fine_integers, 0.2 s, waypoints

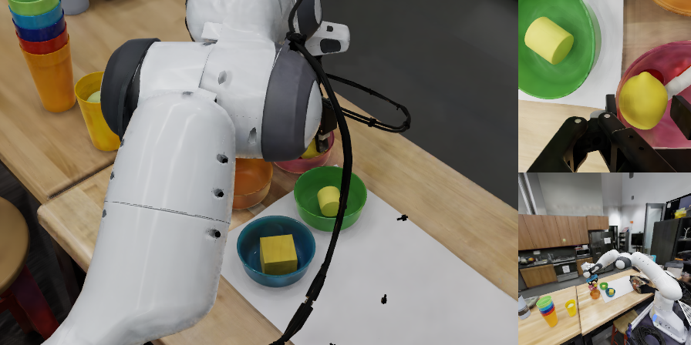R 656 244 61, -9 -29 -95, 24 92 -31, 55. Camera -161 -266 965, 56 42 -71, 60 -80 0
65639,24358,6134,-3848,-30234,4691,5534

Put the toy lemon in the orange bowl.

65846,24489,5793,-4064,-30381,4522,5508
